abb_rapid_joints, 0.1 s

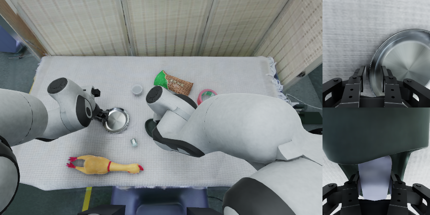R joints 12 20 11 -132 -38 130 -75, 441 -138 41, -6 -47 -88, 99 -11 -1, 37. L joints 13 18 -8 -141 -16 158 -29, 476 278 25, 1 -15 -99, 8 -99 15, 23. Camera 194 -10 832, 40 0 -92, 3 -100 1
T_ROB_R: MoveAbsJ [12.2,20.4,10.7,-132.0,-37.9,130.2,-75.5], vmax, fine, tool0;
T_ROB_R: g_MoveTo 37.1;
T_ROB_L: MoveAbsJ [12.6,18.3,-7.5,-140.9,-16.2,158.2,-29.1], vmax, fine, tool0;
T_ROB_L: g_MoveTo 22.6;

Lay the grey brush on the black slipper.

T_ROB_R: g_MoveTo 0.1;
T_ROB_L: MoveAbsJ [12.5,17.7,-7.2,-141.4,-16.2,158.1,-29.1], vmax, fine, tool0;
